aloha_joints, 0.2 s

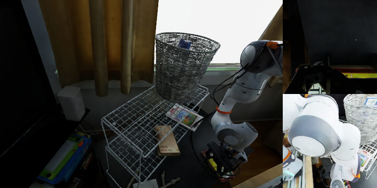R joints -24 71 2 -118 95 164 -29, 281 -112 10, 1 33 -94, 100 -2 0, 74. Camera 26 450 871, 73 -30 -61, -34 -94 5
[-0.424, 1.236, 0.037, -2.059, 1.659, 2.855, -0.511, 0.84]

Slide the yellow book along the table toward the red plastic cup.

[-0.428, 1.237, -0.005, -2.044, 1.574, 2.840, -0.469, 0.85]
